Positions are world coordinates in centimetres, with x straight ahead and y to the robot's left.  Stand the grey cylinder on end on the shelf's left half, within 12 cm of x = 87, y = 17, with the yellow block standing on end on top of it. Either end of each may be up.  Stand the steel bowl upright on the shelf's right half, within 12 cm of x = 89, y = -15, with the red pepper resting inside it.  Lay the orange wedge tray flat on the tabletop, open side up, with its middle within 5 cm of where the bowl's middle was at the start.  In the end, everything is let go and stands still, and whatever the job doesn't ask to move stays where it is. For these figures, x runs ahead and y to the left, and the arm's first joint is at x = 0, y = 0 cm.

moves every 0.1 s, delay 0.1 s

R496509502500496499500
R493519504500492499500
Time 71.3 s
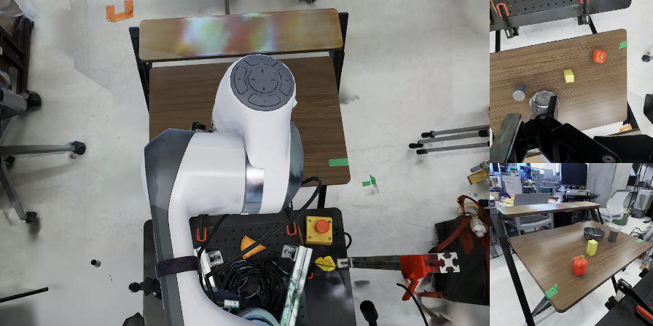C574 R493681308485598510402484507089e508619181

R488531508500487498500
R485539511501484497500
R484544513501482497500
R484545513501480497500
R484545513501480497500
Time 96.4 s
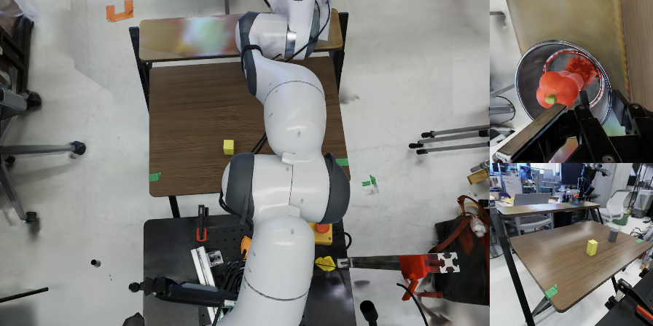C574 R533748421504594533488533406034e518662283

R491486436493514500540
R491497431492517500540
R493504429492518499538
R495506430493519498530
R496505431494519498521
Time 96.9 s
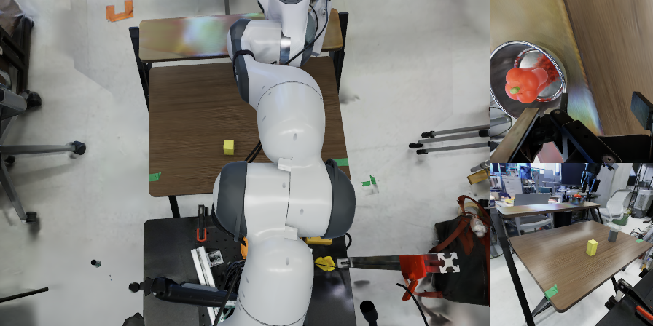C574 R528747405506597524473525407077e516648276

R497503431494518497512
R497501431494518497500
R497501432495518497500
R497500433495518497500
R497501433495518497500
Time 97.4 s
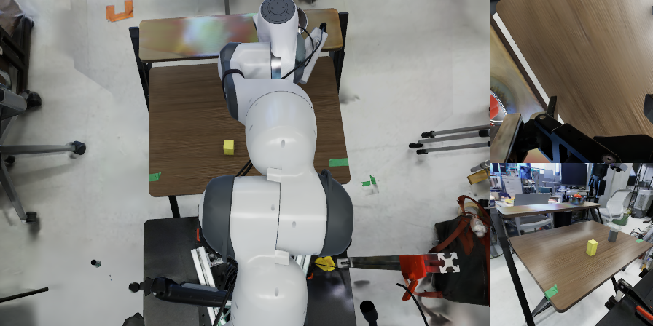C574 R525751386510598515456517412089e512639268

R497501433495518497500
R497501434495518497500
R497501434496518497500
R497501434496518497500
R497501434495518497500
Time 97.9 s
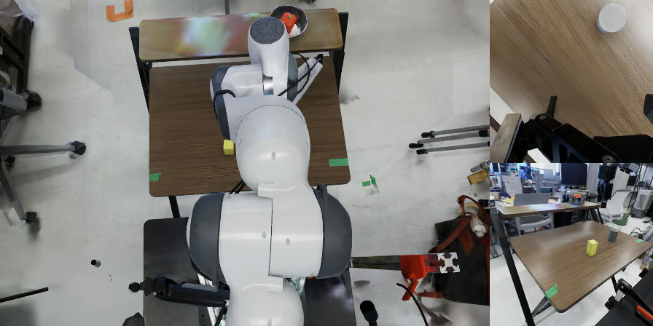C574 R522754368512599506440512421089e509632261

R497500434495518497500
R497500434495518497500
R497500434495518497500
R497500433495518497500
R497500433494518497500
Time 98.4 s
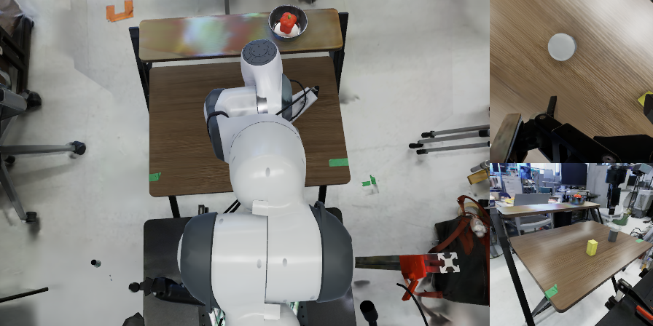C574 R519758351512599497426507433089e507627253

R497500433494518497500
R496499433494518497500
R496499434494518497500
R496499434494518498500
R495500434495518498500
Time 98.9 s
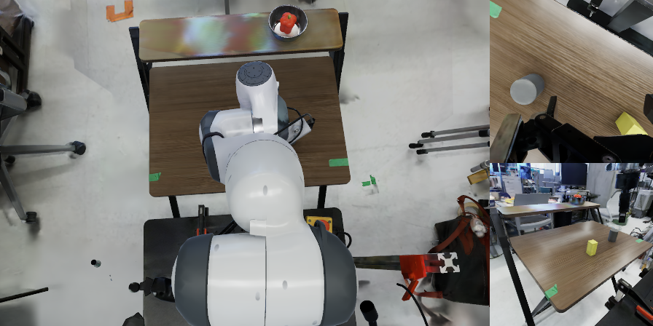C574 R516761333512599488415504448089e507623246

R495500434495518498500
R493500434495519499500
R492500434494519499500
R492500435494519499500
R492500435494519499500
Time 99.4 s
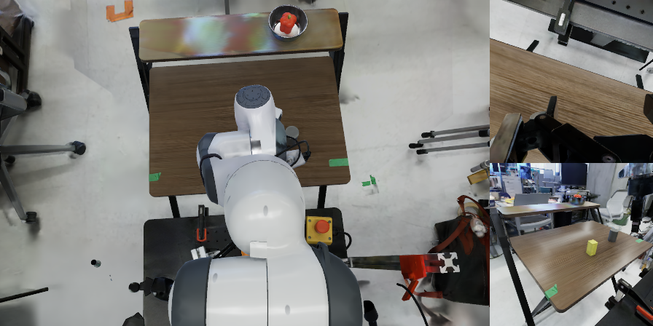C574 R513764315509597479406501465089e507620240

R492500436495519499500
R491501435495519499500
R491502436495518499500
R491504437495518499500
R491507441495517499500
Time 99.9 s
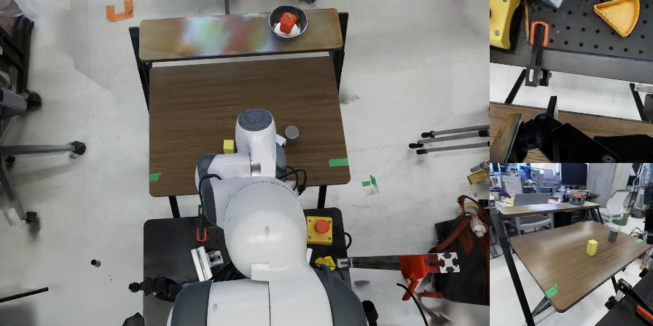C574 R510767297504596471401499483089e507618234

R492509448496515499500
R493510456498513498500
R495510464499511498500
R495509470499509498500
R496507474500508499500
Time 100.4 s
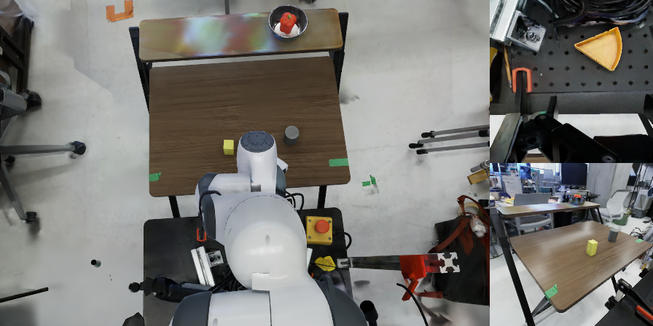C574 R508772284501594466400499495089e507617231

R496506478500507499500
R497505480500506499500
R498504483500506499500
R498504484500506498500
R498505484500506498500
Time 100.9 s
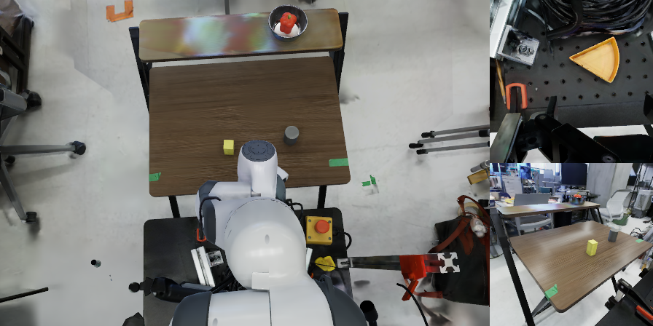C574 R508774281499594466400499498089e507617231

R498506483500505498500
R498505485500505499500
R498504486499504499500
R498503488499504499500
R499502490500503498500
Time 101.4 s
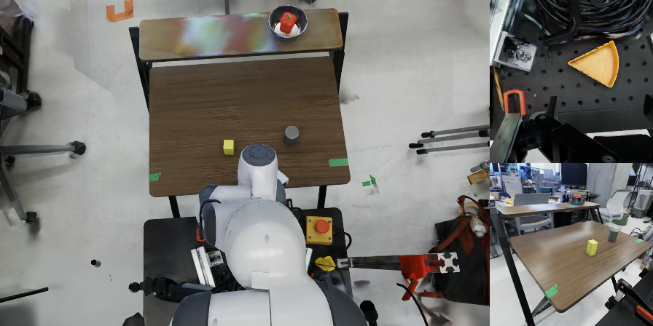C574 R507775279499594466400499500089e507617231

R499502490500503498500
R499502490500503498500
R500502491499503499500
R500500493
R501499497
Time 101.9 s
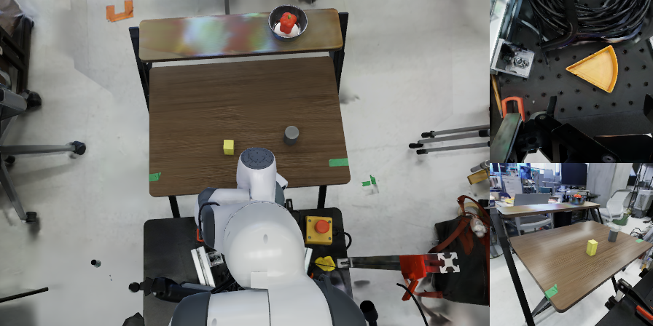C574 R507776277499594465400500502089e507617231

hold
R500498501
R500498501
R500498501
R500498501
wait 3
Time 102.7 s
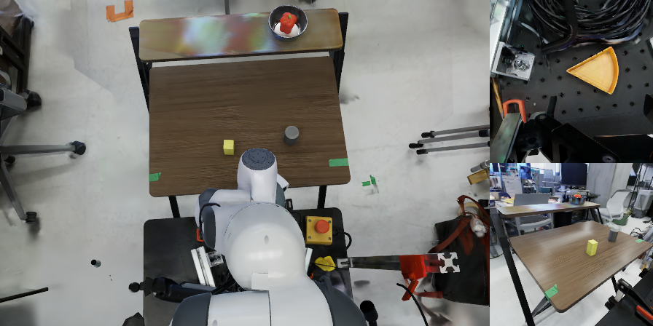C574 R507775277499594465400500503089e507617231

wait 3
R500507490
R499515483
R499527478
R499537476501501500500
R499540480
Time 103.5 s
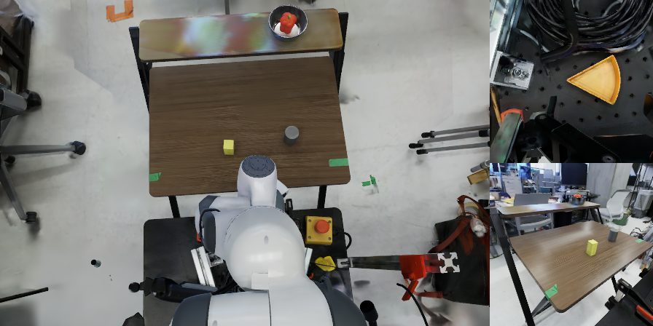C574 R507779272499594466400500504089e507617233

R499539485
R499532491
R499526496
R498519499
R498515501
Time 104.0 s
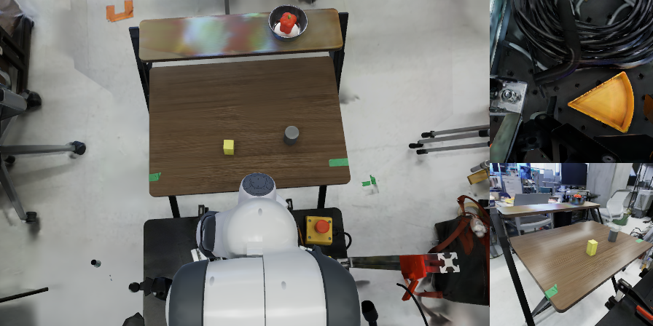C574 R507788266499594466400501506089e506620241

R498512502
R498510503499497501500
R498509503499497501500
R498509504499497501500
R498509504
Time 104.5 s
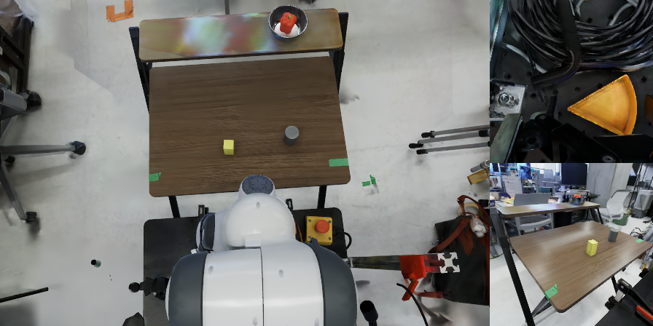C574 R507789266499594466400501506089e506621243

R499509504
R499508503500498501460
R499507502500499501460
R500504501500500501460
R500501500500500500460
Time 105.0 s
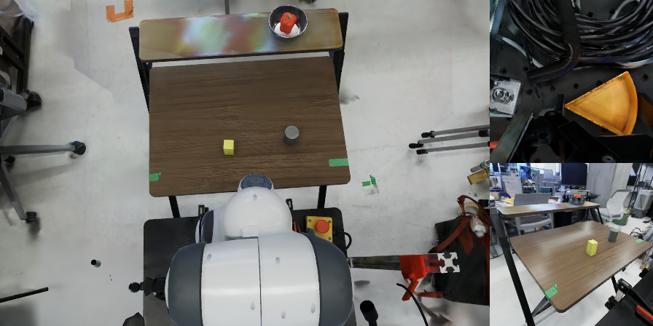C574 R506792267499594465400500503071e505622246

R501499500500500500460
R501499500500500500460
R501490503500500500460
R502482506
R503467515
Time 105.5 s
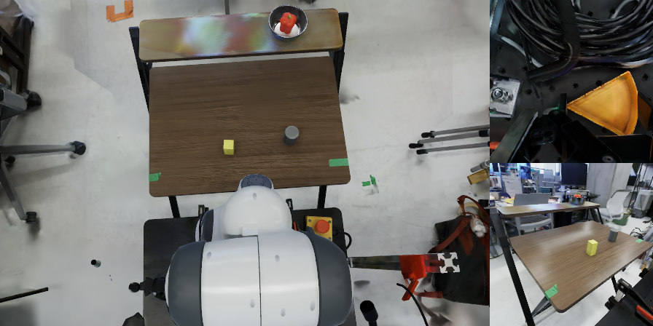C574 R506791267499594465400500503070e505622245

R504452522
R506441530
R507435534
R508439531
R509444527
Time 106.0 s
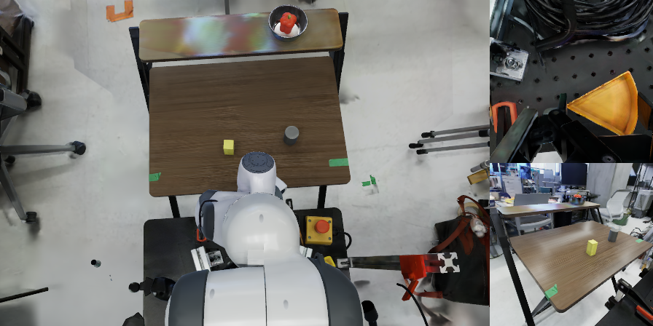C574 R506777279498594465400498502070e507618236

R510455520
R511462515500502498490
R510473506499502497490
R510481500499502497490
R510487495499502497490
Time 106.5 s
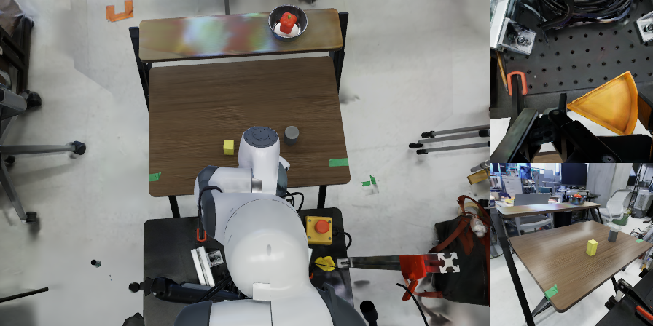C574 R506767287497594466400497502070e508616229

R510489493499502497490
R510490493499502497490
R510490493499502497490
R508490494500502497490
R505492496
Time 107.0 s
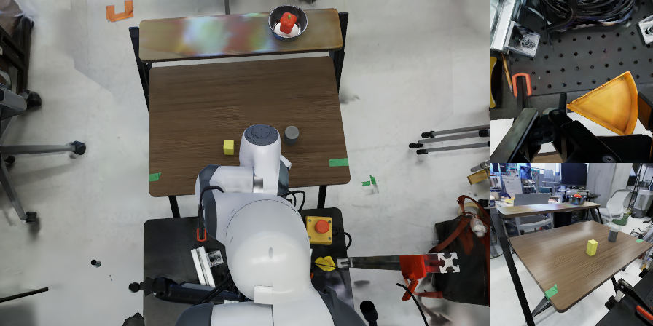C574 R508765286498594465400499503070e508616228

R502495497
R500498497
R499501497
R499502498
R499502500
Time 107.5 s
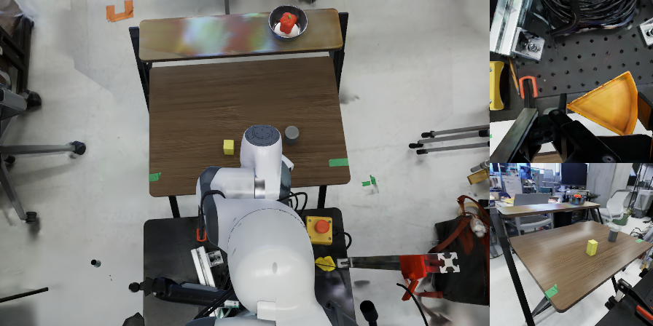C574 R509764285499594466400500504070e508615225

R499502501
R499502502
R499502502
R499502502
R499502502
R499502502
R499502502
R501503512500498500490
R502504522500496500490
R503506535499494500490
R505508545499492501490
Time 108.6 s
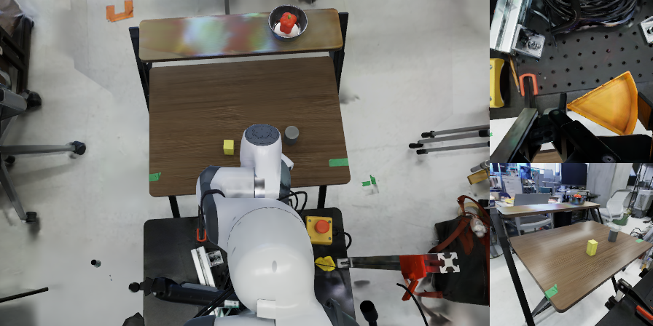C574 R509764289500594467400501503070e508616227

R505511550498491501490
R506512552497490501490
R506513552497490501490
R506512551496489501490
R507511550496489501490
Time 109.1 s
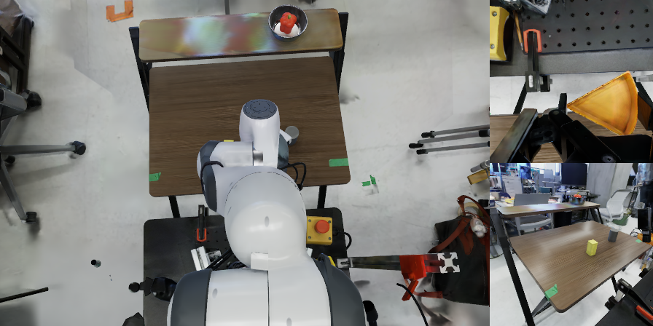C574 R511766306503595469400501494070e507620240

R507511550496489501490
R507510551496490501490
R507510550496490501490
R507510551496490501490
R507511551496489501490
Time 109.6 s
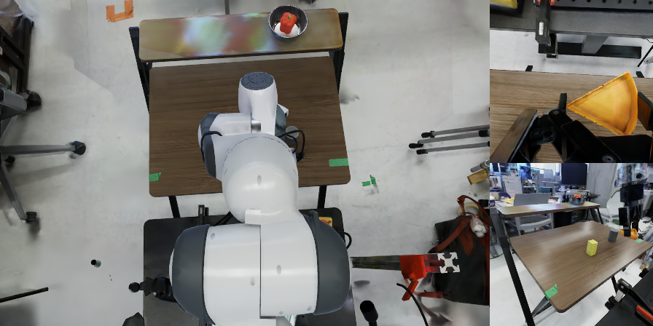C574 R513768324506595469401501485070e506627253

R507511551496489501490
R508511551496490501490
R508511551496490501490
R508511551496490501490
R508512551496490501490
